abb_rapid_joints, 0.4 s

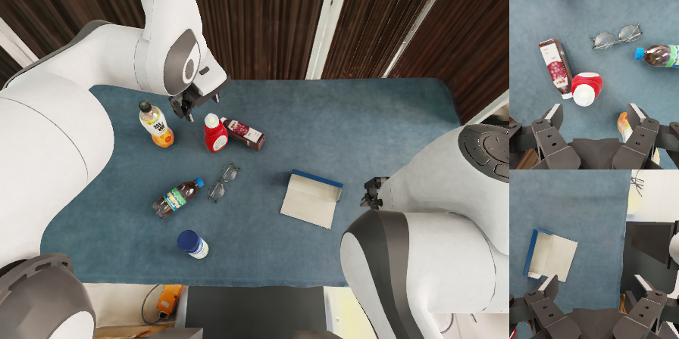R joints 0 -41 1 -154 0 113 44, 329 -250 304, -1 -1 -100, -100 -2 1, 85. L joints -9 21 -4 -98 1 120 79, 645 111 246, 2 -1 -100, -69 72 -2, 75. Camera 213 -26 863, 39 0 -92, 1 -100 0
T_ROB_R: MoveAbsJ [0.0,-40.6,0.8,-153.9,-0.1,113.0,43.9], vmax, fine, tool0;
T_ROB_R: g_MoveTo 84.9;
T_ROB_L: MoveAbsJ [-8.8,20.8,-3.6,-97.7,0.8,119.6,78.5], vmax, fine, tool0;
T_ROB_L: g_MoveTo 74.8;

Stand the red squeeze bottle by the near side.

T_ROB_L: MoveAbsJ [-9.3,26.4,-3.7,-92.2,2.0,118.2,80.1], vmax, fine, tool0;
T_ROB_L: g_MoveTo 75.0;
